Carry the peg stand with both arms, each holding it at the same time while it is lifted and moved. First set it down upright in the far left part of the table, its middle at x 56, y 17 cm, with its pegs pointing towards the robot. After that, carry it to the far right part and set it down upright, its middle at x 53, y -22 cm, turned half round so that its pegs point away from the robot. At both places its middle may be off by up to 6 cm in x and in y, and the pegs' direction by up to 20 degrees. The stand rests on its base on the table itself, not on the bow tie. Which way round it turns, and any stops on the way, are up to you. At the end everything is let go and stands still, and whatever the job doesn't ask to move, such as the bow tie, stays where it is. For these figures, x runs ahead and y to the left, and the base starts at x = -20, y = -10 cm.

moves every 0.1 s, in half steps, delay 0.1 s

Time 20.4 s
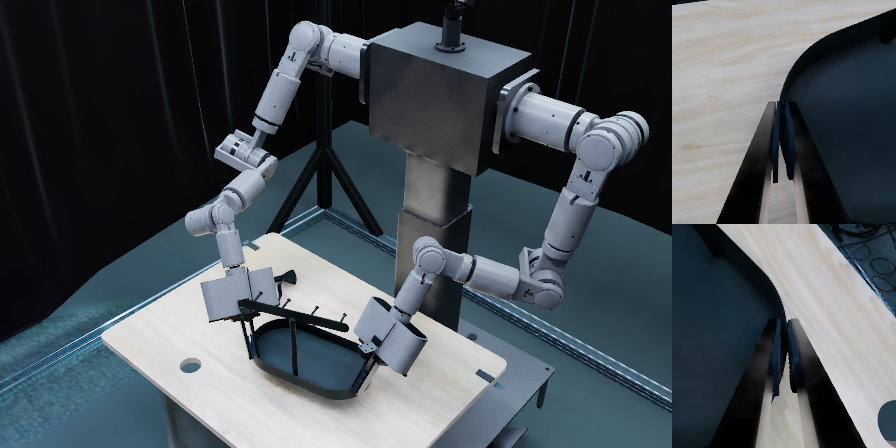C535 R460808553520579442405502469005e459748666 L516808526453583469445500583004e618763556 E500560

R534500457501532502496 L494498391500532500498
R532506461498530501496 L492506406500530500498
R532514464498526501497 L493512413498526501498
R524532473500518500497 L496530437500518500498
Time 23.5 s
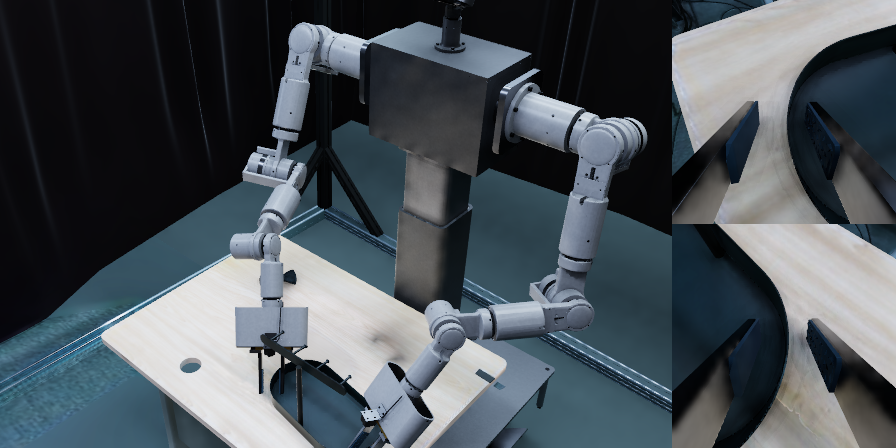C535 R469821540500579438400501500036e477750658 L516821496445580475459501591037e624757538 E500560

R499498498 L529498515492450509500
L530500519492450509500
L528502523491448511500
Re486498502 L525504523488448508500
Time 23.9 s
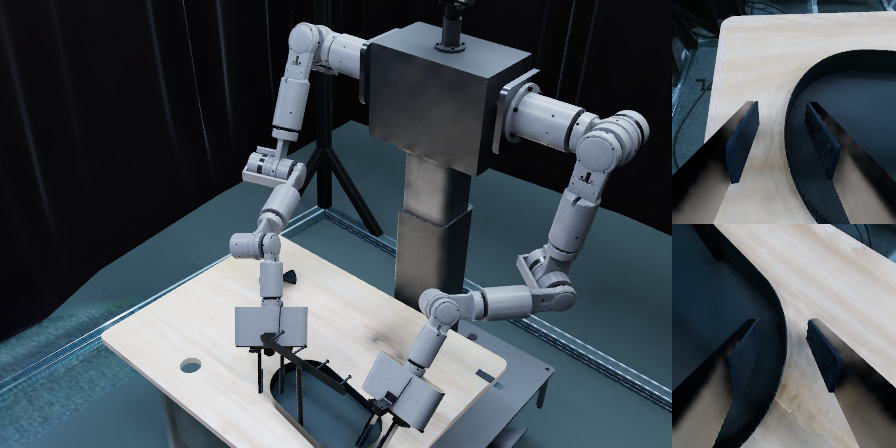C535 R469821540500579438400501500036e477749658 L522819499453573450427500569037e623765562 E500560

Re486498502 L522506528488448505500e460496570
L518504527488452505500e460490533
L517502522488458505500
R500500500500500500486 L509502519493472501486
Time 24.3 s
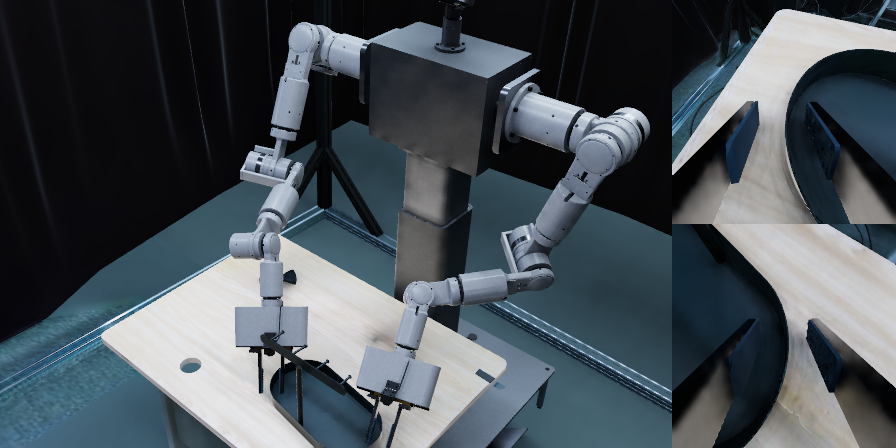C535 R469820540501579438400501500036e476749657 L527821504473566430407500536037e615764576 E500560

R500500500500500500486 L504502510494484500486e475492487
R500502500500500500471 L501500502497492500471e492498478
R500500500500500500476 L502500499499498498475
R500500500500500500486 L500500500500500500486
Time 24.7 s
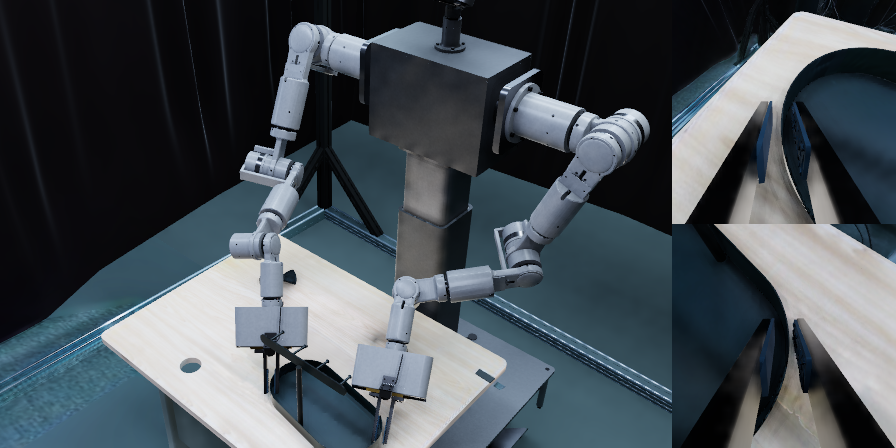C535 R469821540501579438400501500009e475749657 L528821507481564426403501526011e610763577 E500560

L500500500501500502495
L500500500501500502495
L500500500500498500495
hold
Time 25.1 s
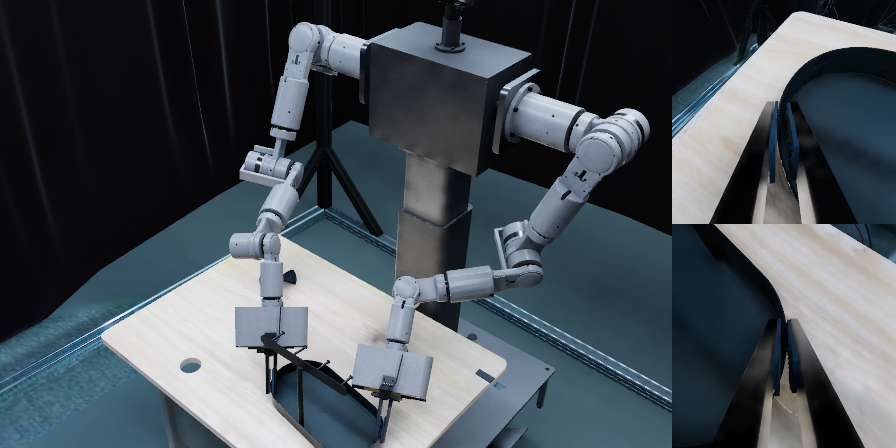C535 R469821540501579438400501500004e475749657 L528821507481564426403501526006e610763577 E500560

hold
hold
hold
R500488500 L501488502
R498474501 L500474500
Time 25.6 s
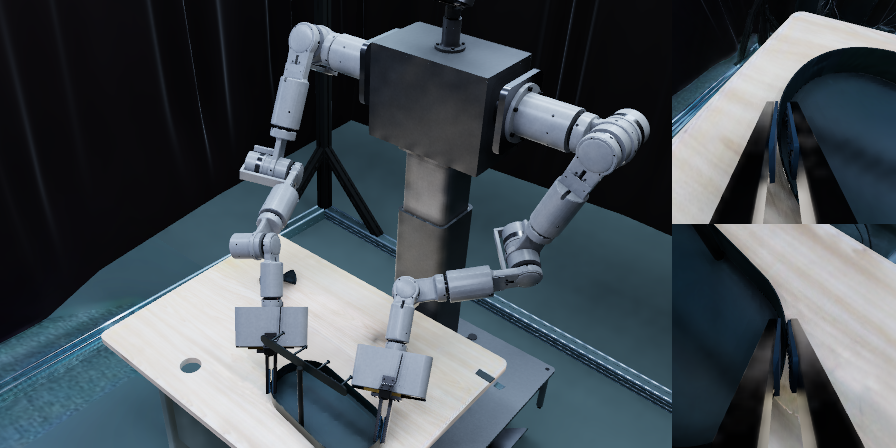C535 R469821540501579438400501500004e475749657 L528821507481564426403501526006e610763577 E500560

R498450501 L500452500e507504478
R500432500 L500432500e508504469
R499444498 L500444497
R500466500 L500466500
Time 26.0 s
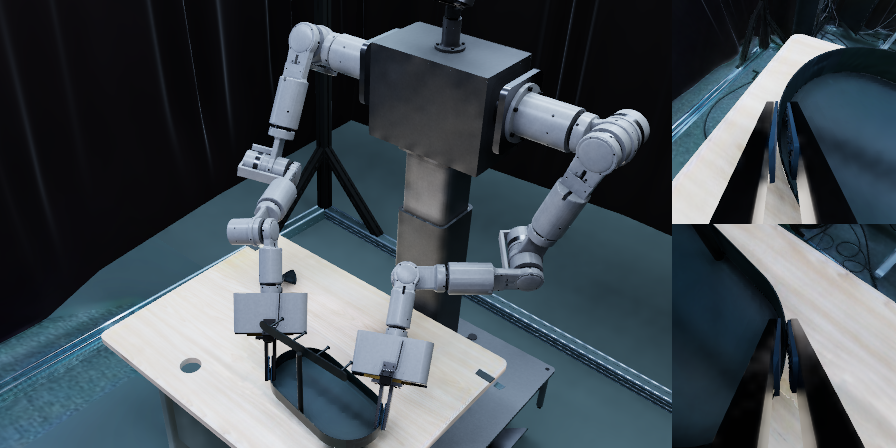C535 R469810540501579439400501500004e474749658 L528810507481565426403501525006e610763574 E500560

R500484500 L500482500e504502480
L500496500e506502479
hold
hold
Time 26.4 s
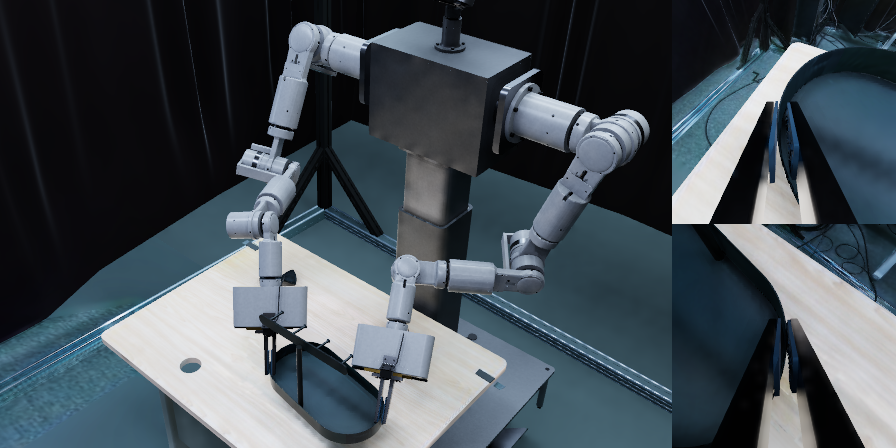C535 R469806540501579439400501500004e473749658 L528807507481565426403501525006e610763571 E500560

hold
R499500508500504500497 L493498498500506500495
R499500517500508500497 L487498498498510501495
R500502537500518500497 L475500498499520498495
R501502555500528500497 L462500499499530498495e520502447
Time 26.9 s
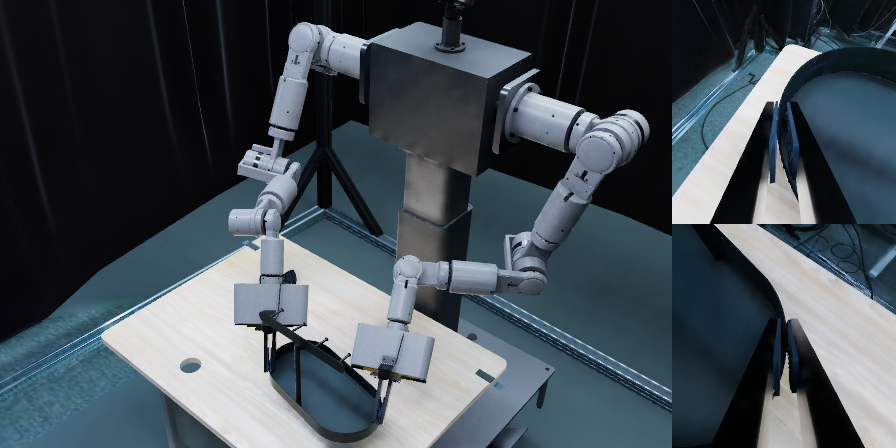C535 R469806542499579438400500502004e474750659 L526807507478564426404500529006e611763570 E500560

R502502572500538500497 L445500503500538500496e521500436
R506502583500544500497 L435500504500544500496
R509502586501546502497 L427500508500546500496
R513504582501544502497 L424502513500544500496
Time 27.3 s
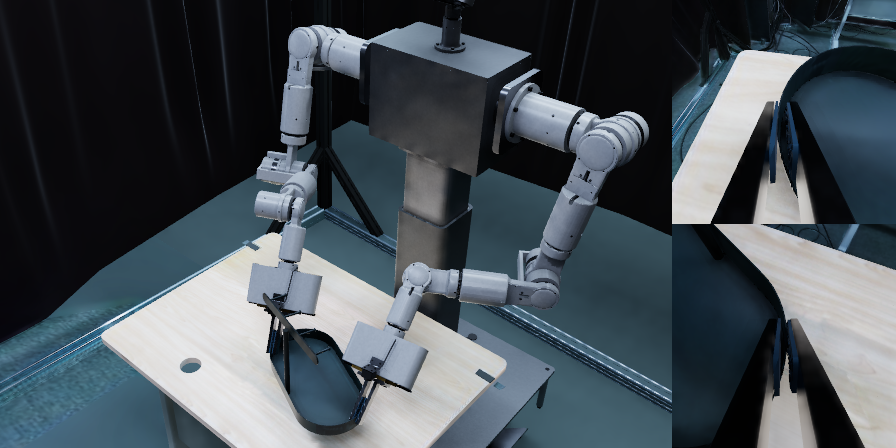C535 R469806556482579441404501529004e484758670 L515807507459564435416501554006e615763559 E500560

R518502578500546500497e570514537 L421500519500546500496
R519502576500546500497e563508530 L421498522500546500496e492486464
R521500569500544500497 L420498527500546500496e483484472
R524500567500544500497 L417498533501544502496
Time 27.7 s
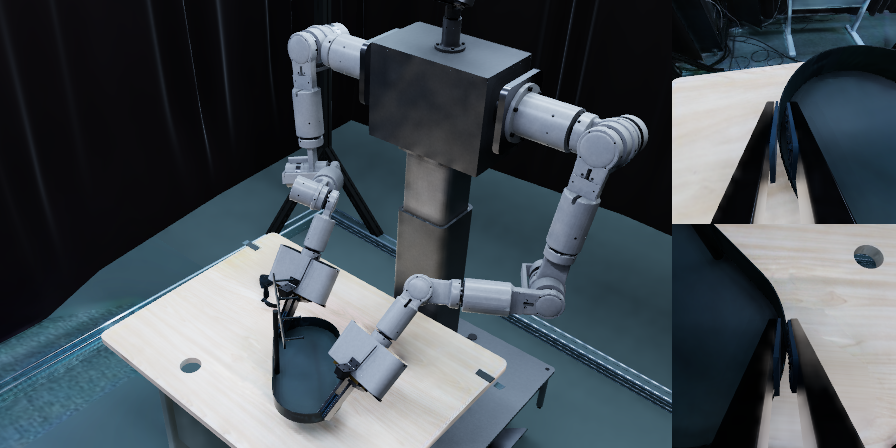C535 R472807575461579453423500564004e501761678 L497807512438565455442501582006e614759548 E500560

R526500563500546500497 L415496540498546501496
R527498558500546500497e539488493 L417496541498546501496
R531498553500546500497e521488482 L417496548500546500496e448460468
R527500548501544502497 L420498552500546500496e438454478
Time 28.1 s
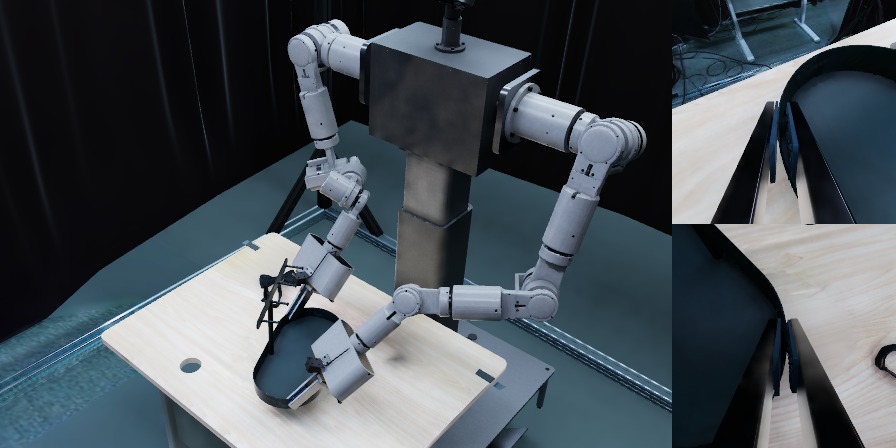C535 R478807589448579469450501587004e514759679 L479807521427565479474501596006e607752538 E500560

R526506541501540502497 L424504553501542502496
R525514531500536500497e510484470 L432510549500536500496
R518530521500526500497e485494473 L452526537500526500496
R509542513501516502497 L466536525498518501496e443466523
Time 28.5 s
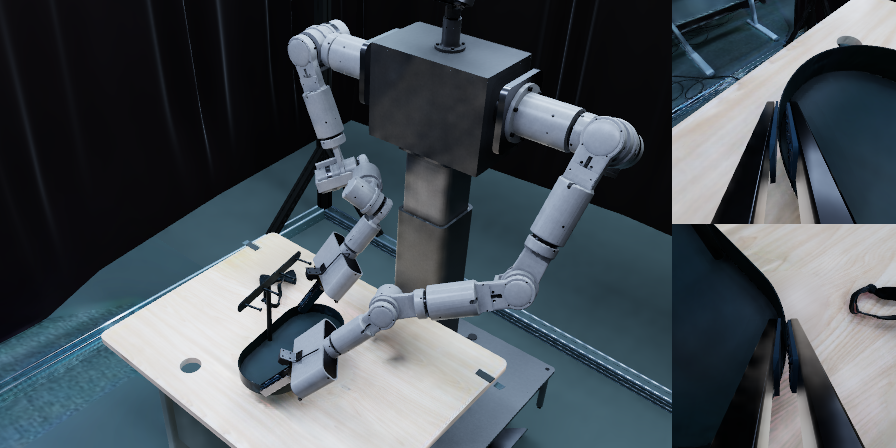C535 R483809596441579484475501597004e519755675 L466810531424565500500501600006e594742534 E500560

R505548506503508500497 L482546513500510500496e458486537
R501548502e474504491 L492544509
R500534500e464508492 L495530504
R496520501 L496516501
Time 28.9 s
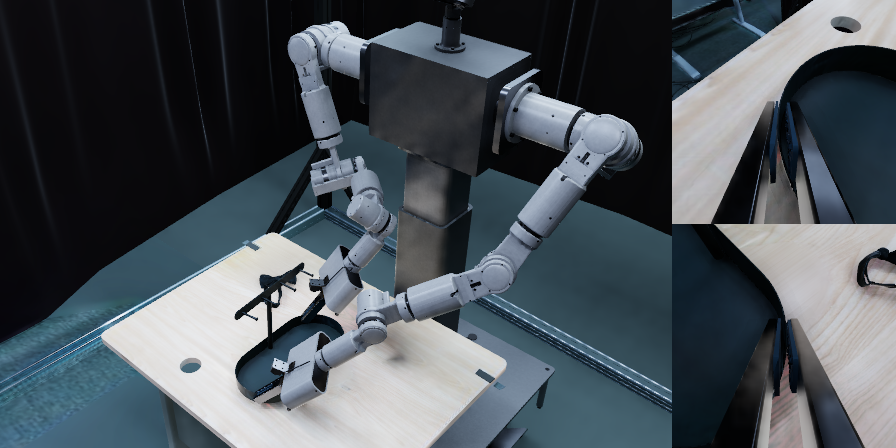C535 R485818598440580490484501599004e517755672 L462819534424565506509501600006e584736539 E500560

R497510500 L497508500
R500506500 L499504498e498508515
Re482504497 Le503510513
Re482504497 L498500504
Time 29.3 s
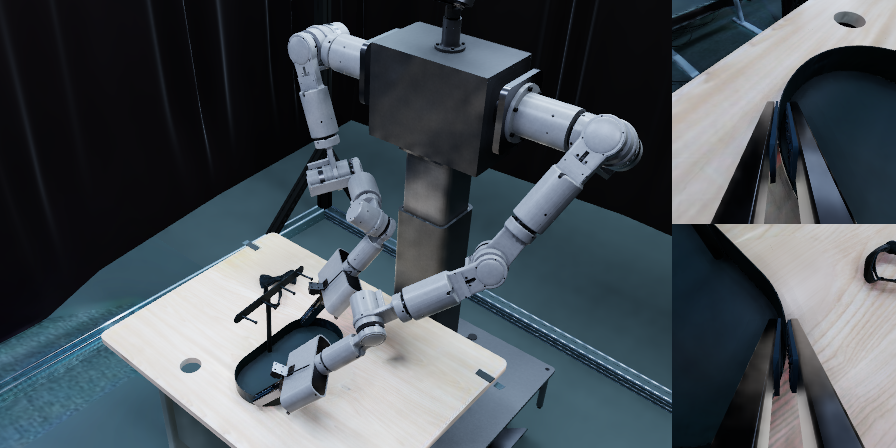C535 R484821597440579489484501599004e514755671 L461821534424565506509500600006e581735542 E500560

hold
hold
hold
R500500500500498500533 L500502500498500501532
R500500500500498500533 L500502500498500501532
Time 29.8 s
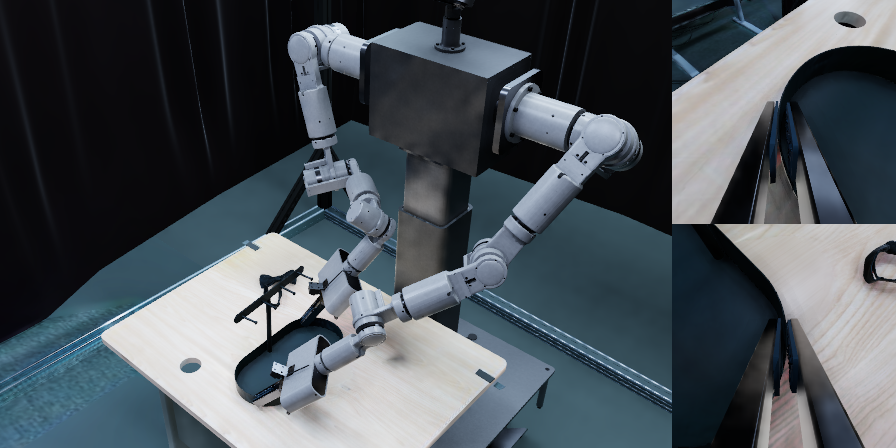C535 R484821597440579489484501599004e512755670 L461821534424565506508500600006e581735543 E500560

R500500500500500500524 L500500500500500500523
R500500500500500500511 L501500502500500500510
hold
hold
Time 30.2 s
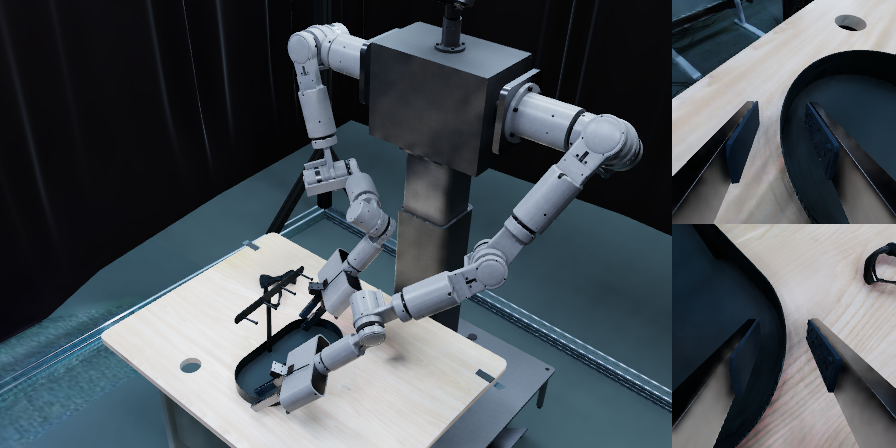C535 R484821598440579489483500599036e512756671 L461821534424564506508501600036e581736543 E500560

hold
R503496500 L502494499
R506490500 L504488499
R513476502 L514476498
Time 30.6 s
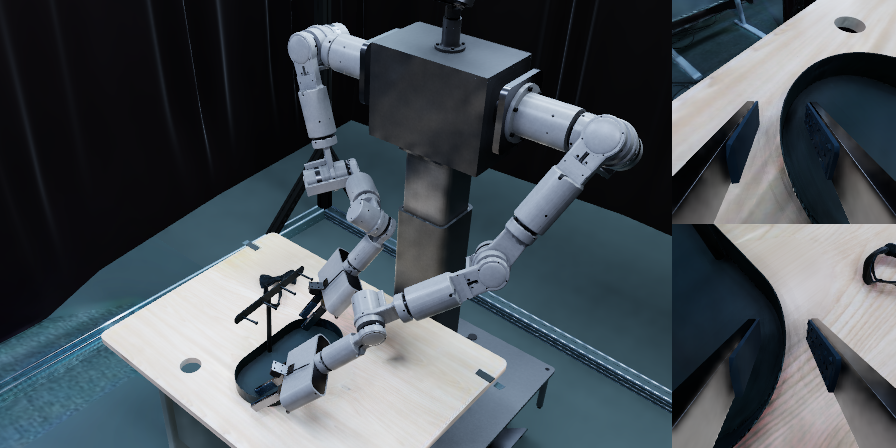C535 R484820598440579489483500599036e512756671 L461820534424564506508501600036e584738542 E500560

R520466504e489498491 L520464498
R521466506502496499500e481502493 L541464496499492498500
R521464506502492496500 L558462494500484497500
R522476510505484490500 L588478491500470497500
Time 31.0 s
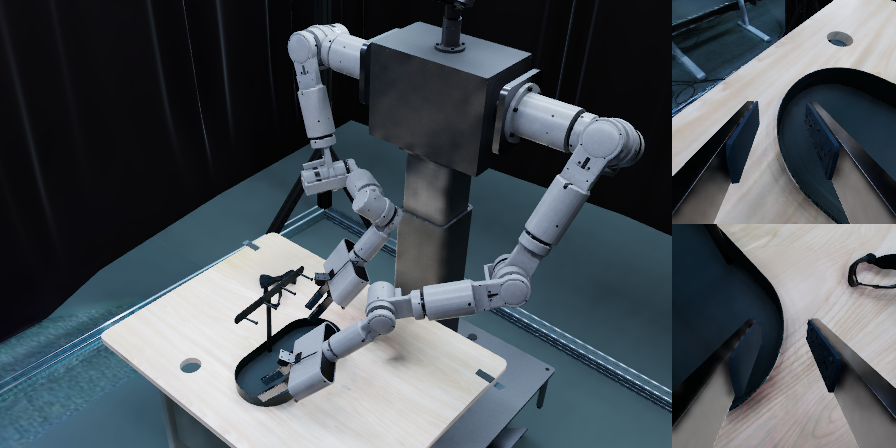C535 R488814599440580489482500598036e511755670 L465812534423564505506500600036e593745540 E500560

R521488511506478489500 L604490491502458496500
R518496514508474488500 L624502492502450493500
R519498515508470485500e449516515 L628500491503444495500
R517500517508470485500e444512512 L634502494503442495500
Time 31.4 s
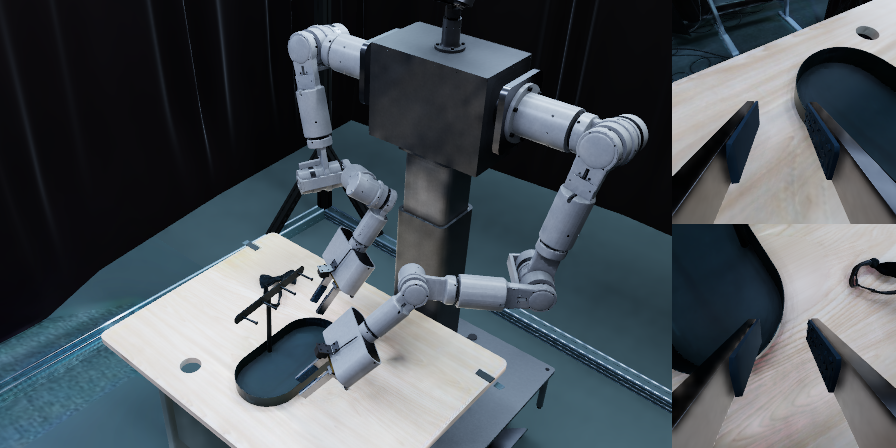C535 R493810601451586483464498593036e506758674 L489808532429567480472499596036e614762558 E500560

R513498515509470486500 L632500493503442495500e562524600
R516498515509472486500 L631500494503442495500e553512576
R518498514508472485500 L631496491502444496500
R518498514508472485500 L629496495505444496500
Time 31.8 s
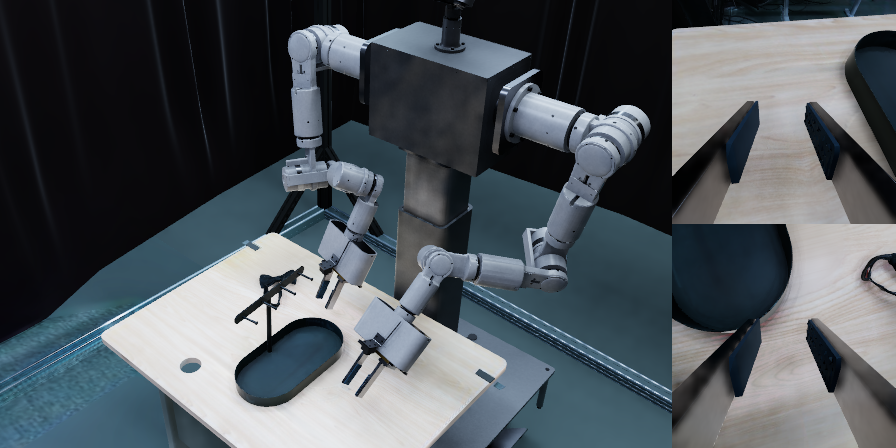C535 R498810604465591479443497582036e497760677 L517808531446570454434498575036e625767580 E500560

R516498515510472484500e448500498 L632496496503442495500
R513498512509474486500e447498494 L616496496503450495500e524500527
R512498511506476489500 L598498496503460497500e524506494
R509498508503484492500 L570496492500472497500
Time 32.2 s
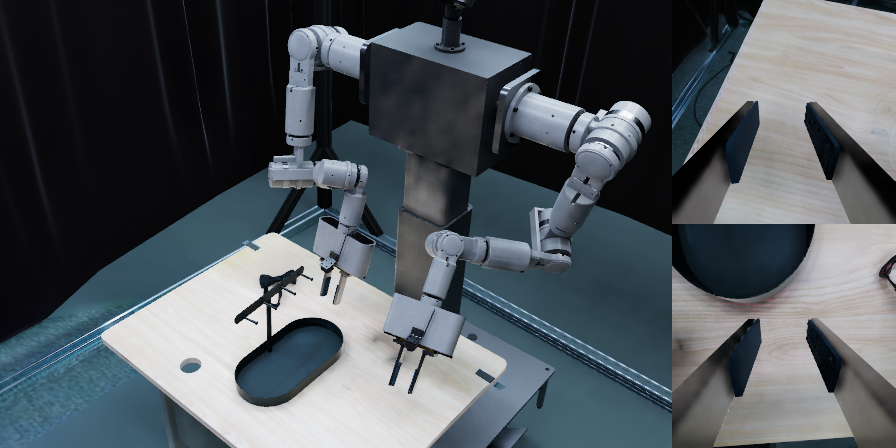C535 R501809607480596480427499569036e488760677 L542808530469574440411499545036e631766594 E500560

R504500505502492496500 L543498497500482497500
L519496497500492500500e505504488
Re486496493 L506496498e507506481
Re488496492 L503498497
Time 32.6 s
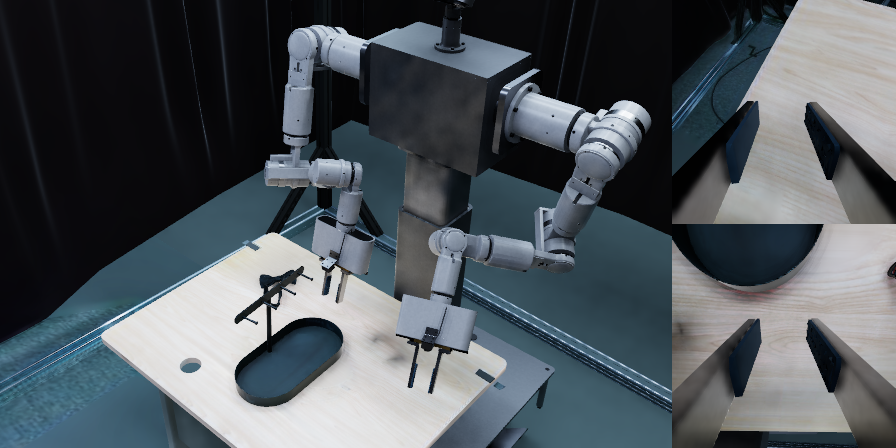C535 R502809608483597480424500564036e486760677 L550808530477575438406500535036e633766594 E500560

hold
hold
L500496497
hold
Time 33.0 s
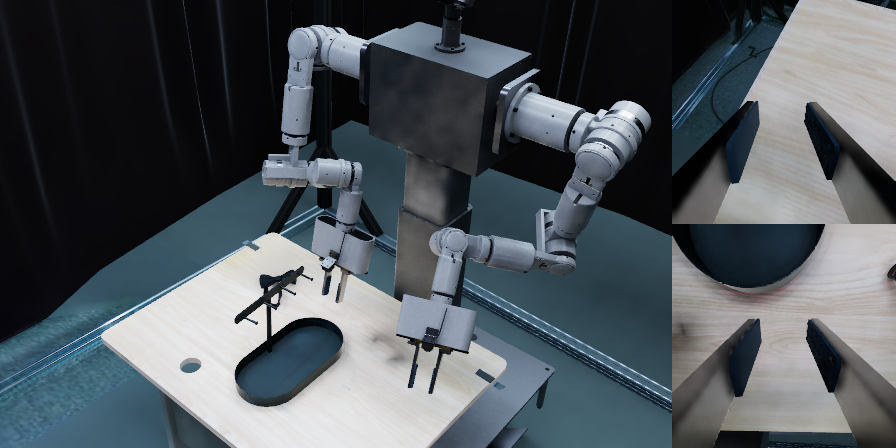C535 R502809608484596479423501564036e485760677 L550807530477574437406500535036e633767593 E500560

hold
B500496500
B499491500
B499486500
B498483500
B498481500
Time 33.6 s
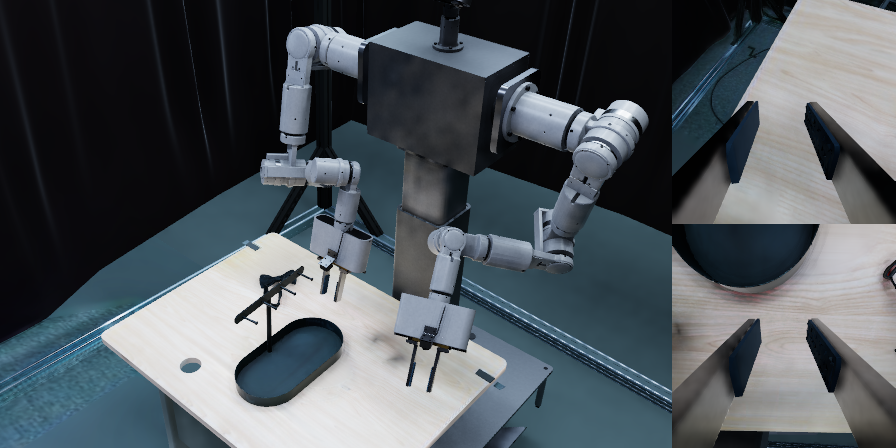C535 R501809609484596480423501564036e484760678 L549807531476574437406500535036e632767593 E500560

B497481500
B497481500
B497481500
B497482500
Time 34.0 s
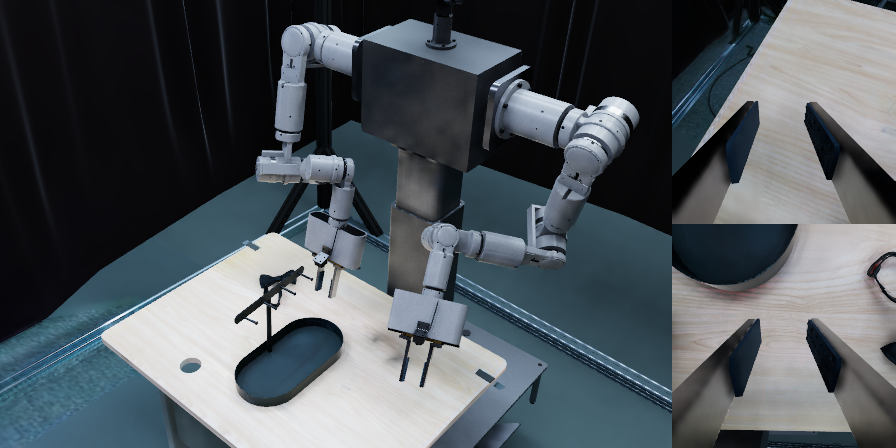C535 R498809612484596480423500564036e480760681 L546807534476574437406500535036e629767597 E500560

B498482500
B498482500
B498481500
B497481500
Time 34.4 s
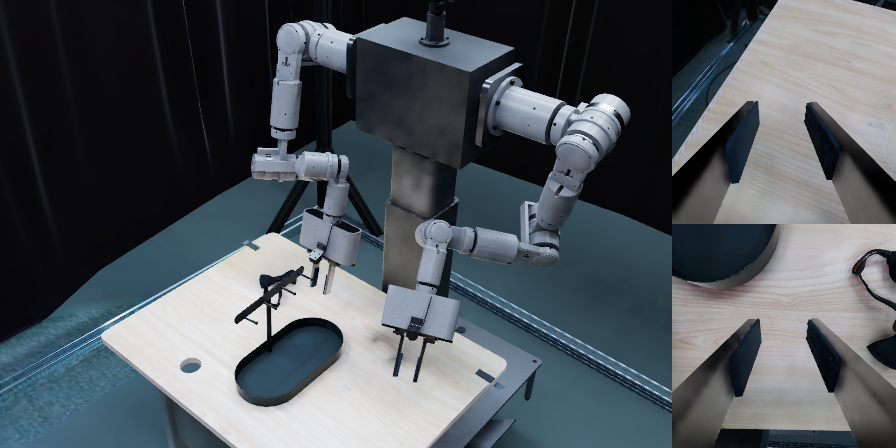C535 R494809616484596480423500564036e476760685 L542807538476574437406500535036e625767601 E500560

B497481500
B497481500
B497482500
B497482500
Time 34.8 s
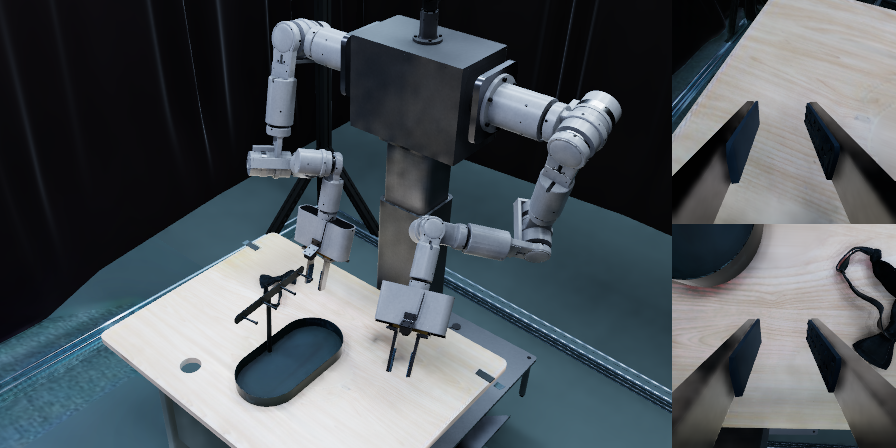C535 R491809619484596480423500564036e474760688 L539807541476574437406500535036e622767604 E500560

B498482500
B498482500
B498481499
B497481500
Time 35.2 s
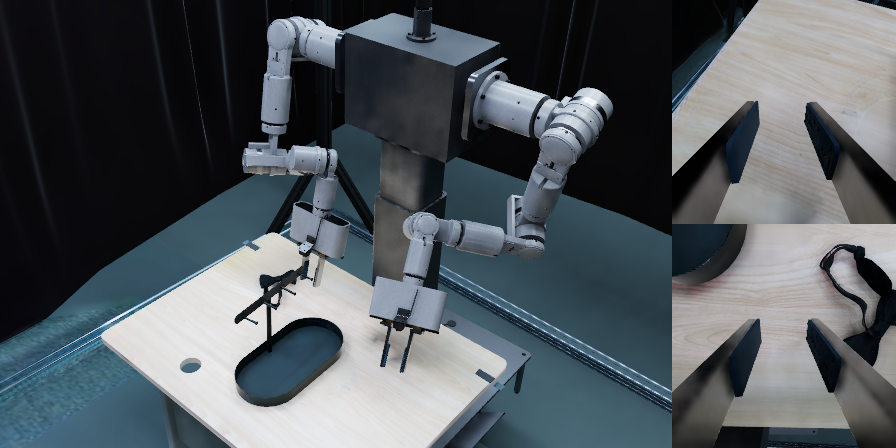C535 R487809623484596480423500564036e470760692 L536807545476574437406500535036e618767608 E500560

B497481500
B497481500
B497482500
B497482500
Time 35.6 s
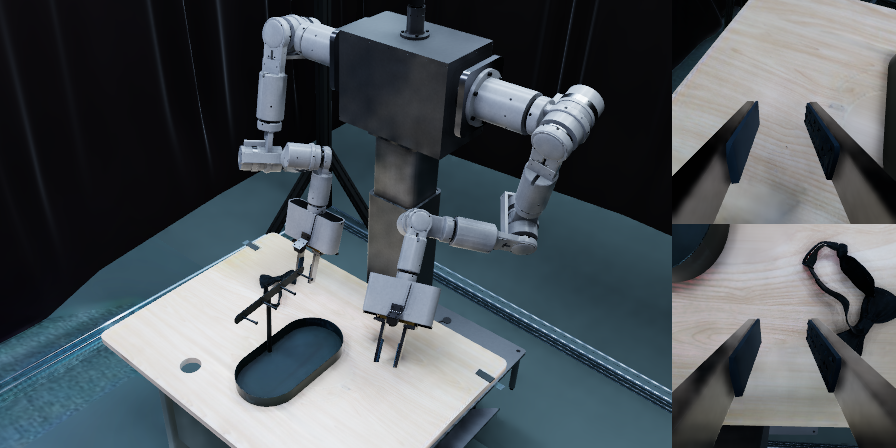C535 R484809627484596480423500564036e467760696 L532807549476574437406500535036e615767612 E500560

B497482500
B498482500
B498481500
B498481500
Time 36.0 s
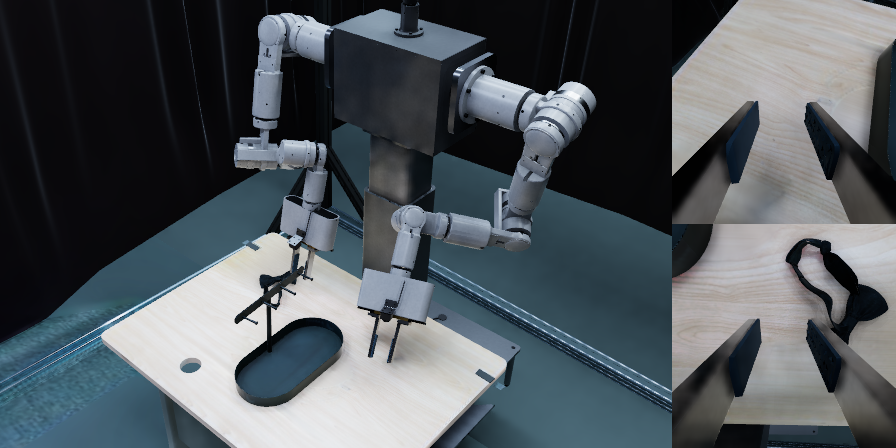C535 R481809631484596480423500564036e463760700 L529807553476574437406500535036e612767616 E500560

B497481500
B497481500
B497482500
B497482500
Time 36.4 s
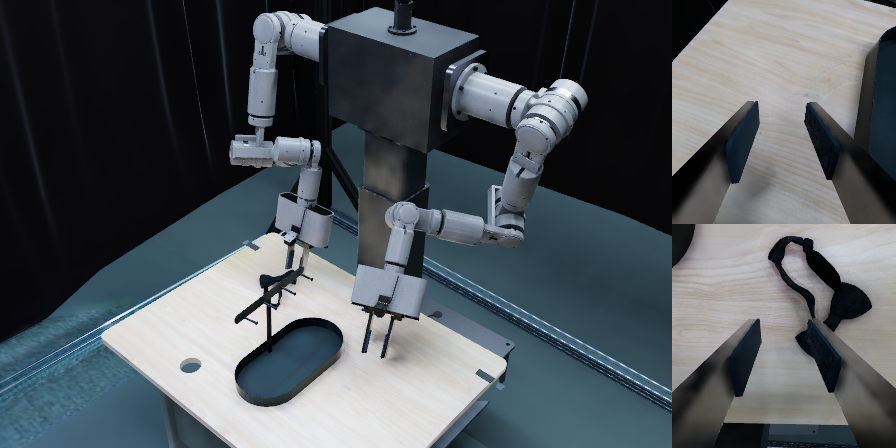C535 R477809634484596480423500564036e460760703 L526807556476574437406500535036e608767619 E500560

B498482500
B498481500
B498481500
B497481500
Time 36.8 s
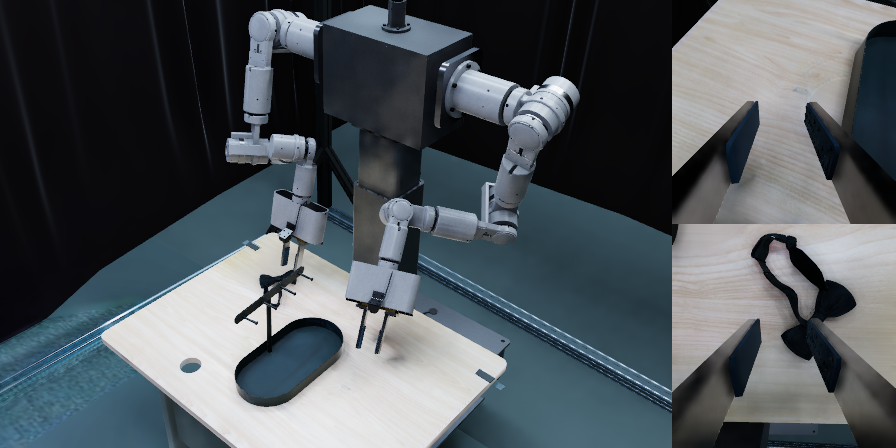C535 R475809637484596480423500564036e457760706 L523807559476574437406500535036e605767622 E500560

B497481500
B497482500
B497482500
B497482500
